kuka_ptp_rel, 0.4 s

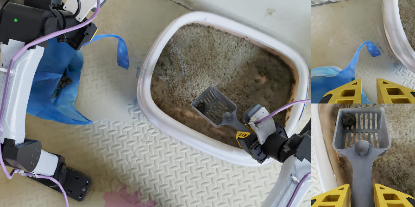R joints -16 89 72 -70 -46 -80, 302 -192 177, 23 68 -70, 92 -38 -6, 21. L joints 11 90 108 -80 15 23, 347 251 305, 49 -17 -86, -29 -96 2, 11. Camera 39 -65 1136, 24 11 -97, 41 -91 0

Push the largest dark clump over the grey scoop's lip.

R: PTP_REL {A1 0.35, A2 -0.69, A3 -0.78, A4 0.79, A5 0.01, A6 0.79}
R: GRIP(0.0)
L: PTP_REL {A1 0.62, A2 0.47, A3 1.33, A4 -0.36, A5 -0.53, A6 -0.28}
L: GRIP(10.8)
